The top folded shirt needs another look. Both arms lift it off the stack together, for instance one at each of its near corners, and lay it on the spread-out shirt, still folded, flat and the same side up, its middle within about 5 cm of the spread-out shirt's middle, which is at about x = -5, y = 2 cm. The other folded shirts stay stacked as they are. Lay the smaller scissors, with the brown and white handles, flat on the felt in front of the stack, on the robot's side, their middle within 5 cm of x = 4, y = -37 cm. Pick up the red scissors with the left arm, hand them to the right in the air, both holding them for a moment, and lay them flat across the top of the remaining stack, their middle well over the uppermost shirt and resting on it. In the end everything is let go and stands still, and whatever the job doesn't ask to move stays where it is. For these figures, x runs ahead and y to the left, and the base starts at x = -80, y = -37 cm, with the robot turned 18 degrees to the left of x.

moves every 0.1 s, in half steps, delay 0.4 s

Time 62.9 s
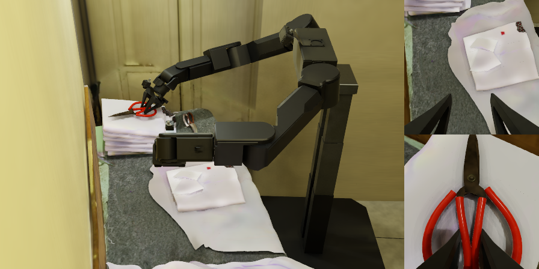C535 R437789696437564456436488576025e533746757 L474758573500582557600500501049e538703533

R504510498500500498517 L502504504
R504510498 L502504504
R502508498 L502506500
R502506498 L502504500
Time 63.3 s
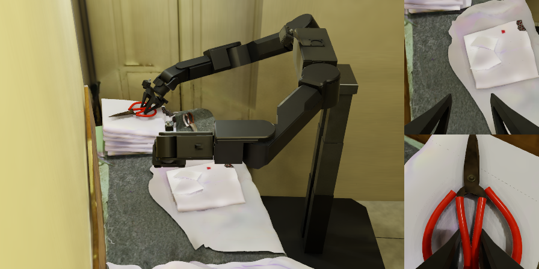C535 R437789696436563456436488576039e533746757 L473758571499582557600500501049e539701533

R502508498
R502506498
R502506498
R502506498
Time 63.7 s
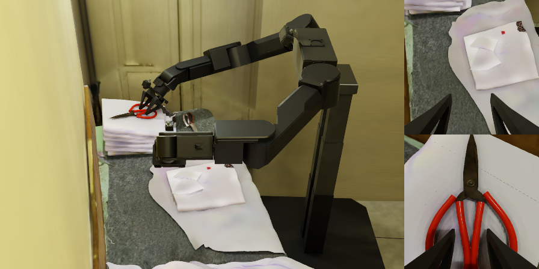C535 R437789696436564456436488576041e533746757 L474758572499582557600500501049e539701533

R502506498
R502504498
R500504500
R502504500
R500504502
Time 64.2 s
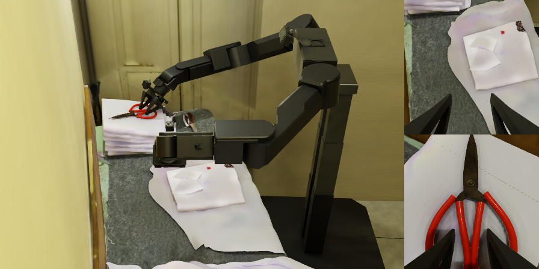C535 R437790696436563456436488576041e533746757 L474758572500582557600500501049e538701533

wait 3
R500504500
hold
hold
R500494500
R500484500
R500458500
R498432500
R494410502500498508500
R488390501499498512500
R482398509499500512500
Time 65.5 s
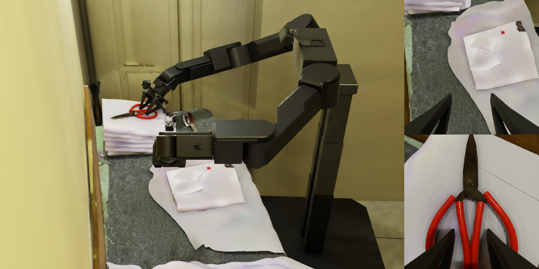C535 R438790696438566457436490576041e533746757 L474758572500582557600500501049e538701534

R485418511499500510500
R490446509498500508500
R491456510499500510500
R491460510500500508500
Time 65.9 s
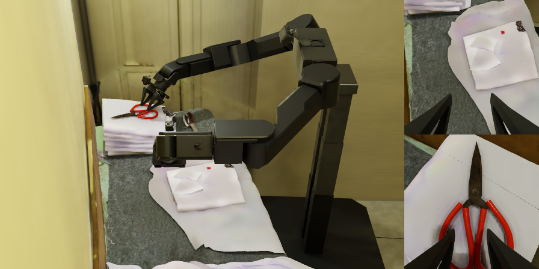C535 R439780694439566456435490575041e533744758 L474758572500582557600500501049e538701534

R491462512500502508500
R489460511498502508500
R491460510498500508500
R490468508500500508500
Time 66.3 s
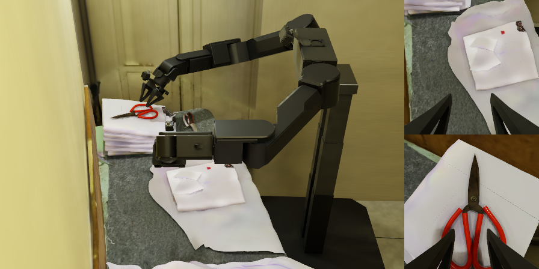C535 R439779694440567456435491575041e533743758 L474758572500582557600500501049e538701534

R496484506
hold
hold
hold
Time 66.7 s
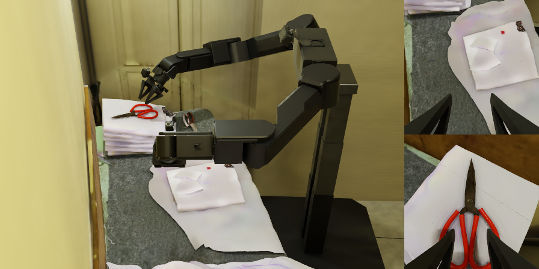C535 R438774695438565456435489576041e533742759 L474758572500582557600500501049e538701534

hold
hold
hold
hold
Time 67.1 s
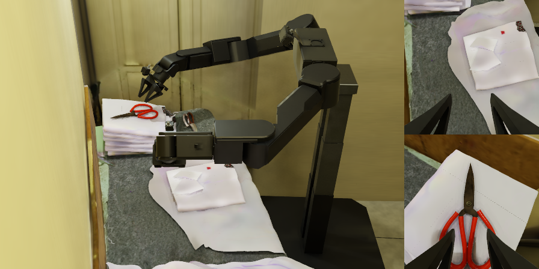C535 R438774695437564456435488575041e533741760 L474758572500582557600500501049e538701534

hold
hold
hold
hold
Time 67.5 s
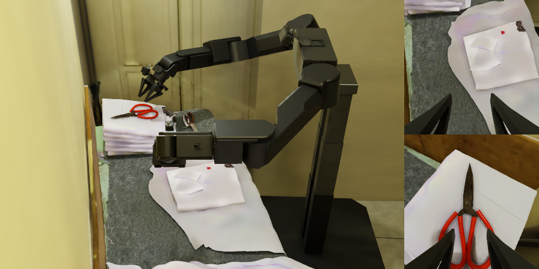C535 R438774695437564456435488575041e533741760 L474758572500582557600500501049e538701534

hold
hold
hold
hold
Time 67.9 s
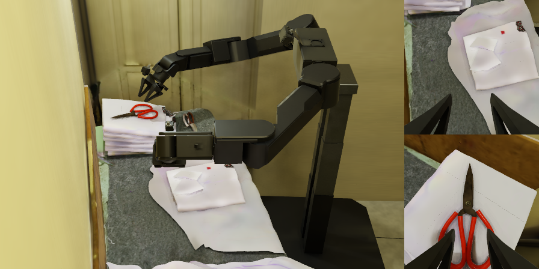C535 R438773695437564456435488575041e533741760 L474758572500582557600500501049e538701534

hold
hold
hold
hold
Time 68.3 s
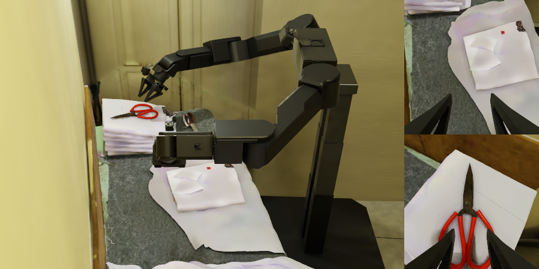C535 R438773695437564456435488575041e533741760 L474758572500582557600500501049e538701534

done
